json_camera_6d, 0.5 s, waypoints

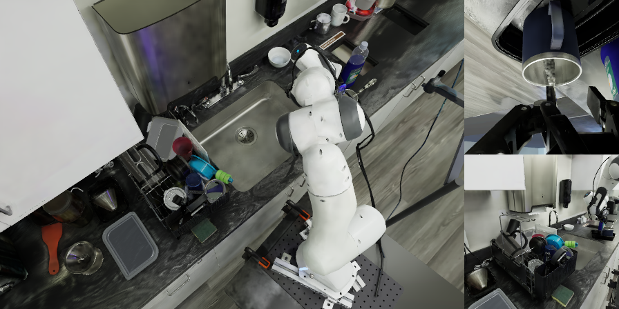R 463 -291 1362, 66 22 71, -16 -89 43, 35. Camera 1251, -1 -45 -89
{"arm": {"position": [0.463, -0.291, 1.362], "rotation": [-0.729, 0.402, 0.554, -0.164, -0.888, 0.429], "gripper": 0.035}}

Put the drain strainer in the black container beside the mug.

{"arm": {"position": [0.278, -0.214, 1.445], "rotation": [-0.955, 0.020, 0.296, 0.101, -0.917, 0.387], "gripper": 0.035}}
